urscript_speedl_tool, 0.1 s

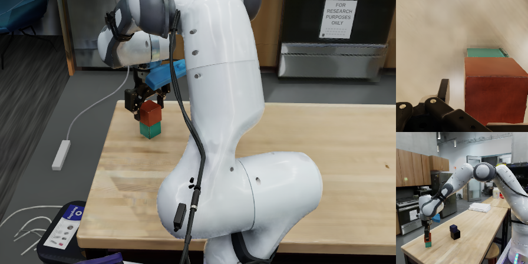R -138 774 1169, 0 100 0, -70 0 -71, 86. Camera 844, 0 58 81, 100 0 0

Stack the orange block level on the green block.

speedl(in_tool([-0.004, -0.001, -0.174, 0.00, 0.00, 0.00]), a=5)
rq_move(1)
